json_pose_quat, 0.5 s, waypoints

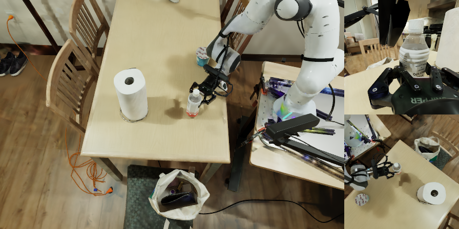R 486 155 123, 39 92 -5, 92 -39 0, 58. Camera 436 758 1144, 12 -44 -89, -96 -28 1
{"arm": {"position": [0.486, 0.155, 0.123], "rotation": [0.380, -0.605, -0.401, -0.573], "gripper": 0.058}}

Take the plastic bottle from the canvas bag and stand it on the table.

{"arm": {"position": [0.482, 0.155, 0.116], "rotation": [0.380, -0.608, -0.405, -0.567], "gripper": 0.017}}
